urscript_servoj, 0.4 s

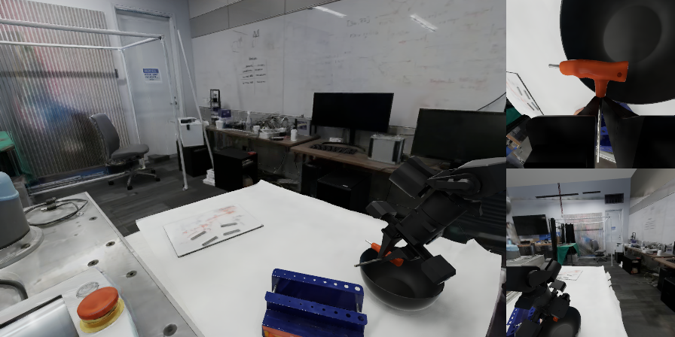R joints 0 108 75 -32 -14 99, 443 43 110, 42 24 -87, -90 16 -40, 3. Camera 234 530 490, 78 -53 -34, -57 -82 -2
servoj([0.0006, 1.8856, 1.3177, -0.5504, -0.2414, 1.7346])
rq_move(247)

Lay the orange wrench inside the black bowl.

servoj([-0.0534, 1.8727, 1.2818, -0.5866, -0.2753, 2.0085])
rq_move(255)
